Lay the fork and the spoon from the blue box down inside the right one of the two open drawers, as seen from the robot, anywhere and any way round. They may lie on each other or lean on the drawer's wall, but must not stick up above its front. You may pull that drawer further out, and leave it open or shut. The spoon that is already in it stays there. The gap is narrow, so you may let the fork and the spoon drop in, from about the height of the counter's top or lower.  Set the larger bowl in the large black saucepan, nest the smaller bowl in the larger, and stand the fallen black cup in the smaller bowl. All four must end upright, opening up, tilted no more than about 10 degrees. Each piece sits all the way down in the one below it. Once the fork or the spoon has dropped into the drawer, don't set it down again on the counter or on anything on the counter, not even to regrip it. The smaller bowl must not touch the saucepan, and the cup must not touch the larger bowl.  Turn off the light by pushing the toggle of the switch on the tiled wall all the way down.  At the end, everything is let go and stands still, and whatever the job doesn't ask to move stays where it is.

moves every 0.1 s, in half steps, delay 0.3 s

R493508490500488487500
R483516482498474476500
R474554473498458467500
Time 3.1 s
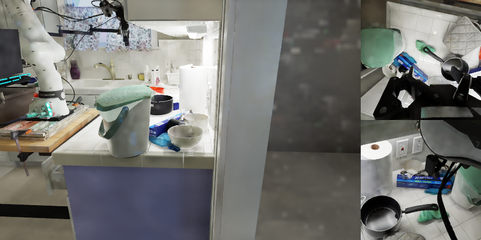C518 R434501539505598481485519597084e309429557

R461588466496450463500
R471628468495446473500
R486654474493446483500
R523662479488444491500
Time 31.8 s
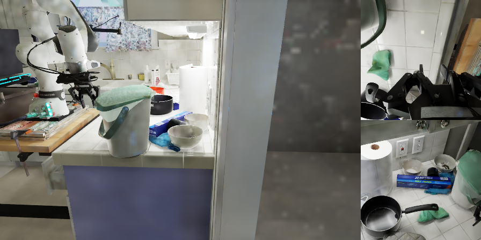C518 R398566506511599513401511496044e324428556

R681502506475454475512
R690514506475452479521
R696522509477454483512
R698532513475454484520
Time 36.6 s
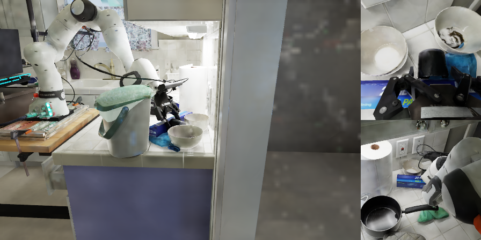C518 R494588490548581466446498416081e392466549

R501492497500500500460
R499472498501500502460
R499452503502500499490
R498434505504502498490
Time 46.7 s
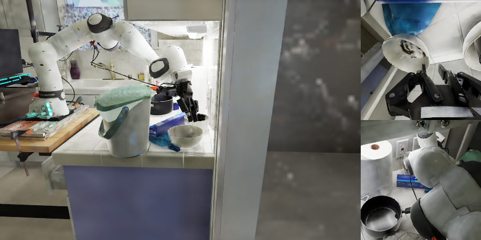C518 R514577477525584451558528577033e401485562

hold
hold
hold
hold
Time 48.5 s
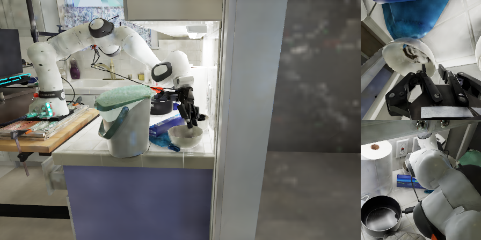C518 R513583472519584450561530573033e403491559

R505504502504500500469
R502504499504500500480
R497480504497498499489
R492458511490496499494
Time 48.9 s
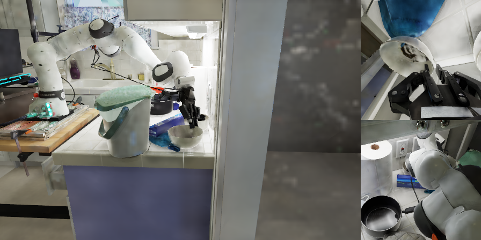C518 R515583473520585451561529574010e403492558

R487440539487486498494
R482422562484480495494
R475422571486478496495
R467426568489478497495
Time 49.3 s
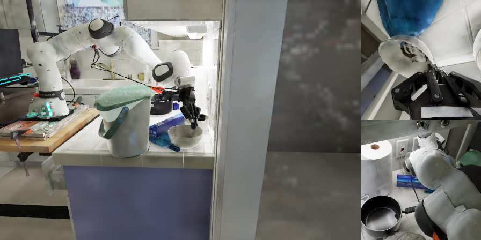C518 R515582474521584450560529574005e402490559

R464444542493482499495
R464458517493488499495
R467468498494492501495
R475474491494492501495
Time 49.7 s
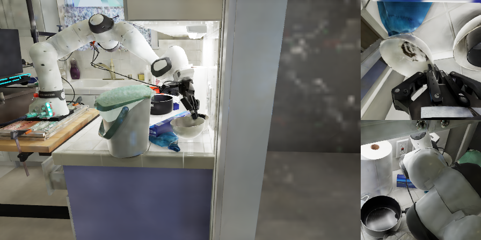C518 R516574485528581449555530578005e400484566

R480476493493492499495
R484474495493492499495
R483480498494496501495
R481488499
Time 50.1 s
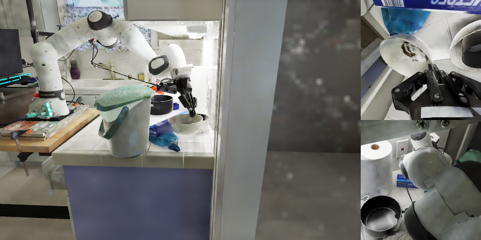C518 R514573485529581449554531579005e398480568

R484498500
R490504499
R495506496
R502504495
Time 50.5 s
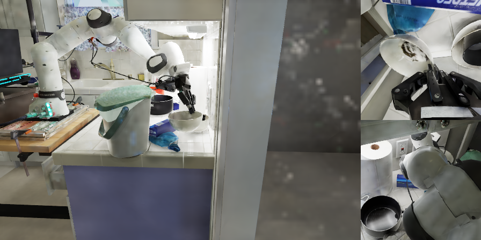C518 R513570485530580447552533579005e397478569

R505500497
R507500496
R508500498
R506500499
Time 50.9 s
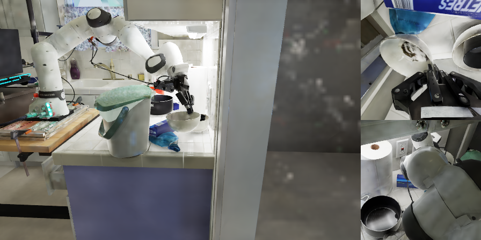C518 R511570485529580447552533579005e397478570

R506500499
R506500499
R506500499
R505500497
R505502497
R503502496
R503504496
R501504497
R501504497
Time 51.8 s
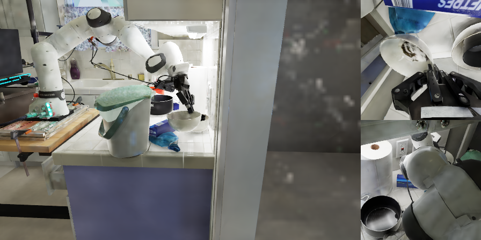C518 R512570485530580447552533579005e397478570

R500504500
hold
hold
hold
hold
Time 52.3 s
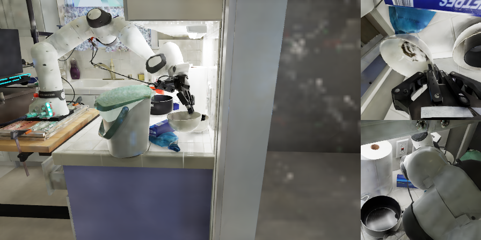C518 R512570484529580447552533579005e397478570

R490492528502494499495
R480486554499486498495
R459474600499474498495
R436466637500464500495
R414464663506458503495
R397462675510454506495
R384468675514450508495
